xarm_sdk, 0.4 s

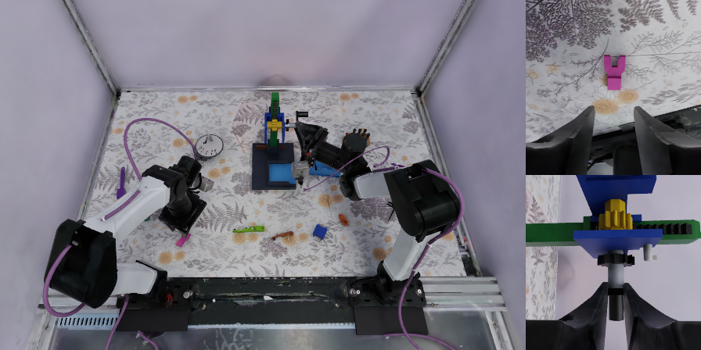R 418 -81 192, 54 84 -2, 2 1 100, 16. L 166 250 67, 7 0 -100, -48 -88 -3, 38. Camera -192 20 958, 51 0 -86, -1 -100 0
right.set_servo_cartesian([417.8, -81.5, 191.7, 90.9, -0.9, 147.5])
right.set_gripper_position(154)
left.set_servo_cartesian([165.6, 249.6, 67.2, -178.1, -3.7, -28.9])
left.set_gripper_position(373)

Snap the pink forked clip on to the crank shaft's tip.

right.set_servo_cartesian([416.7, -78.6, 192.2, 90.8, -0.8, 147.7])
right.set_gripper_position(3)
left.set_servo_cartesian([148.9, 257.9, 57.0, -179.9, 0.7, -28.4])
left.set_gripper_position(375)
